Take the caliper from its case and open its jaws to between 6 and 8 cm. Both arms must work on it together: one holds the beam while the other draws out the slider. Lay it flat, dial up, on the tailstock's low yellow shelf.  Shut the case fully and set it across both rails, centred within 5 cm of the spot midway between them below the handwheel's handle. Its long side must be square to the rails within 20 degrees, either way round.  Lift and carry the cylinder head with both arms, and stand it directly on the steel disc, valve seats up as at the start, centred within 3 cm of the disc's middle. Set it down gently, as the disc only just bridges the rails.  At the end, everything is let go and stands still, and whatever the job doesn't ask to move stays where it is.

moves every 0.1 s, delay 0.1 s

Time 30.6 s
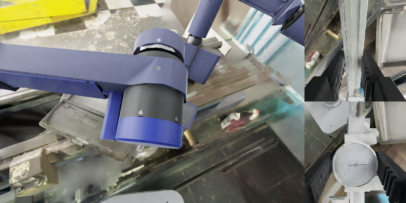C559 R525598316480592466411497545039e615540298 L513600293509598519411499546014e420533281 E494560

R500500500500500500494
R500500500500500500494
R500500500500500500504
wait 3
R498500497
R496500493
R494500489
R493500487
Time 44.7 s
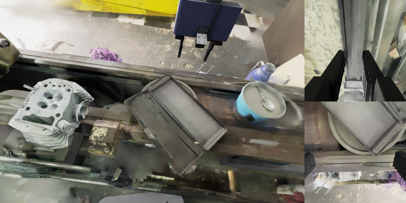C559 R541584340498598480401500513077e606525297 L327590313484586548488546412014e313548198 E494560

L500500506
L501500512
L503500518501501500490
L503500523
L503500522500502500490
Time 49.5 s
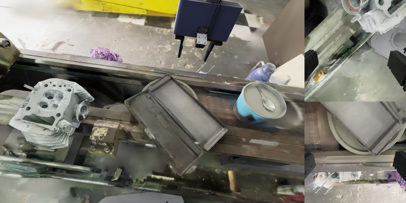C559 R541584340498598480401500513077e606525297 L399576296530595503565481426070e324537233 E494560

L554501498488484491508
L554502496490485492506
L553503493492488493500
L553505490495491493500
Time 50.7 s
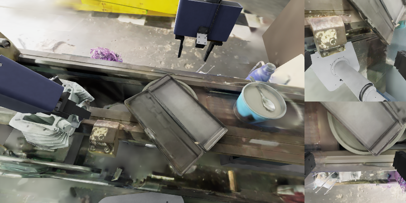C559 R541584340497598480401500513077e606525297 L468581285560580500578442479081e344535258 E494560

L552506488497493495500
L552506488497493494500
L552506487497492494500
L552506487497492495500
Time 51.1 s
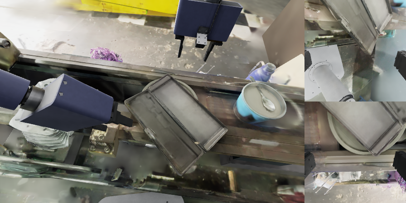C559 R541584340497598480401500513077e606525297 L491584280566575504575434493081e357534268 E494560

L551507487497493495500
L550508487497493495500
L538515490498495496500
L528521492499497497500
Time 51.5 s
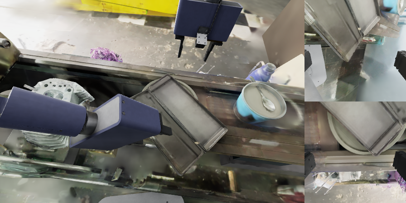C559 R541584340497598480401500513077e606525297 L512587275571570509569428506081e373536276 E494560

L514529494499498498500
L503534496
L498531499
L497526499
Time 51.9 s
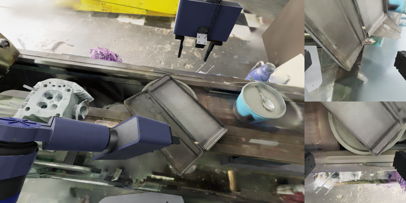C559 R541584340497598480401500513077e606525297 L517599274573568510567427508081e378547278 E494560

L498514499
L499503499
hold
hold
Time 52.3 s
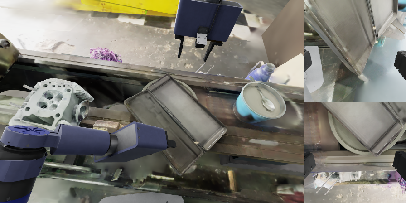C559 R541584340497598480401500513077e606525297 L516605273572568510568427509081e377553277 E494560

hold
L503508500
L506516501
L509523501
L511527500
L514523500
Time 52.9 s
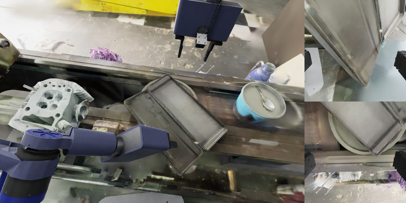C559 R541584340497598480401500513077e606525297 L519612274573568511567427509081e380559277 E494560

L517517501
L518510501
L518505501
L511497500
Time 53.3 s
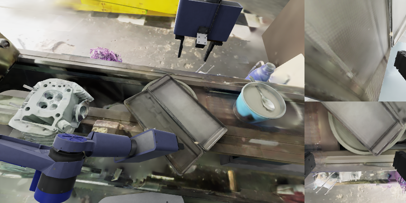C559 R541584340497598480401500513077e606525297 L526618275573568510567427509081e386565277 E494560

L505491499
L501487499
L499484499
L499483499
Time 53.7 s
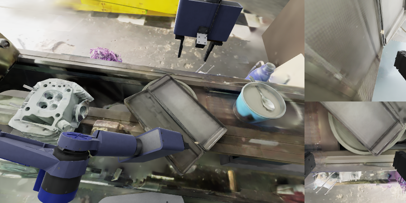C559 R541584340497598480401500513077e606525297 L528614275573568510567427509081e389563278 E494560

L500483500
L501483501
L502483502
L503484503
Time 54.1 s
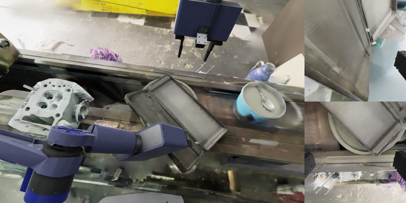C559 R541584340497598480401500513077e606525297 L528607275573568510567427509081e389558279 E494560

L504484503
L505484503
L505485504
L506485505
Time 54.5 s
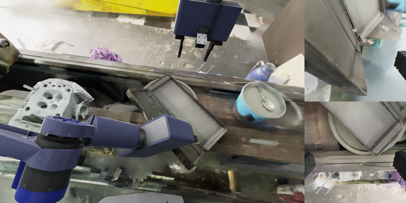C559 R541584340497598480401500513077e606525297 L530599276573568510567427509081e391552280 E494560

L507485506
L508486506
L508487506
L509488507
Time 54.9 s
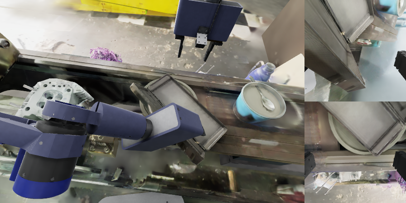C559 R541584340497598480401500513077e606525297 L533594278573568510567427509081e394548281 E494560

L510489508
L511490508
L511491508
L512492508
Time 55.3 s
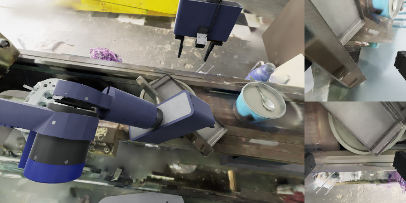C559 R541584340497598480401500513077e606525297 L538590282573568510567427509081e398545282 E494560

L512493509
L512494509
L513495509
L513497509
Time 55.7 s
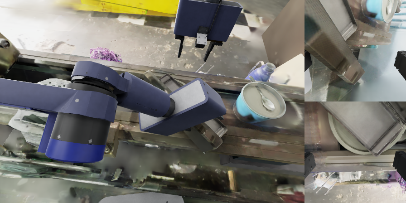C559 R541584340497598480401500513077e606525297 L543587287572568510568427509081e404543282 E494560

L513498509
L513499509
L512500508
L512501509
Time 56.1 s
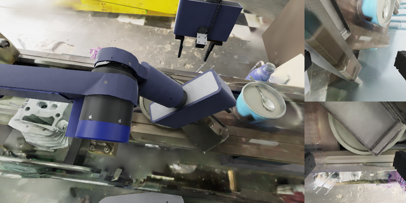C559 R541584340497598480401500513077e606525297 L548586290572568510568427509081e409542282 E494560

L513502509
L513504508
L512504508
L510504506
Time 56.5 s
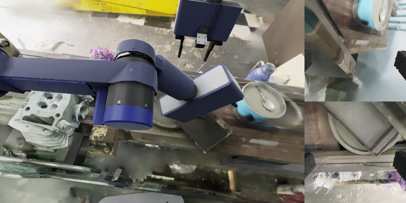C559 R541584340497598480401500513077e606525297 L554587294573568510567427509081e414542282 E494560

L508504505
L504502503
hold
hold
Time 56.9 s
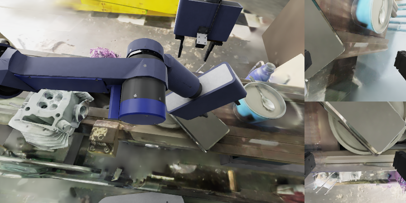C559 R541584340497598480401500513077e606525297 L556588296573568510567427509081e417543282 E494560

hold
R494504504502500499500 L502503494500496502494
R488507507503500499500 L504506488500493504494
R482510509504499499500 L506509482501492505485
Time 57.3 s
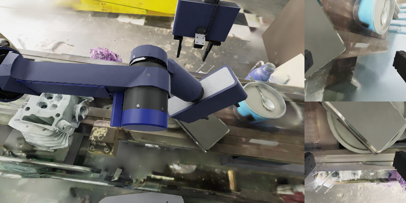C559 R539585341498598482401501513077e604525297 L557589294571569513568428513077e419542281 E494560

R479512512505499499500 L506510480501489506487
R479513511505499499500 L507511478501489507482
R480514510504500499500 L508511476501488508486
R485516508503500500495 L508512476501488508480
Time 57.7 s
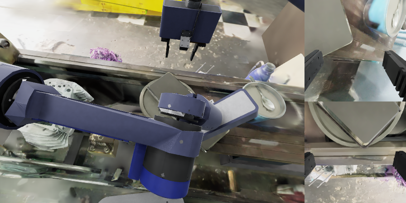C559 R531590346500599489401501512077e596526297 L559594286560576524571435526055e429537279 E494560

R490518505502499500495 L508512476501489507484
R495518502 L506514481501491506479
R498518500 L505516485501493504483
R500515500 L503515491500495502481
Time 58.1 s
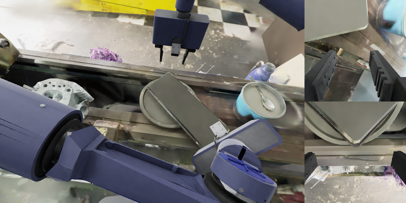C559 R527599348500600492401501512073e592530297 L562601276547581535572442538026e443535274 E494560

R500512500 L502514494500498502486e508517497
R500506500 L501507498500499501494e504514499
L500502499
hold
